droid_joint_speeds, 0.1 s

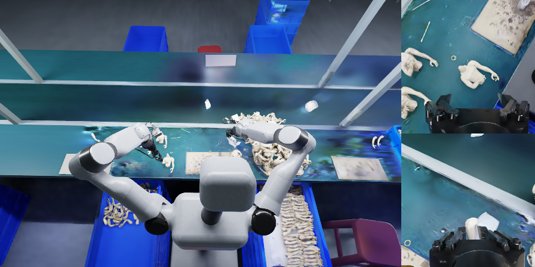R joints -119 -63 58 92 131 -24 5, 597 -143 76, 37 20 -91, 49 -87 1, 22. L joints 86 53 -30 -110 -88 26 37, 402 294 142, 6 -17 -98, -85 -53 4, 87. Camera -167 40 1332, 52 0 -85, 2 -100 1

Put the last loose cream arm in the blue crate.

[0.64, 0.42, -0.45, 0.79, -0.52, 0.17, -0.30, 1.00, 0.00, 0.00, 0.00, 0.00, 0.00, 0.00, 0.00, 0.00]
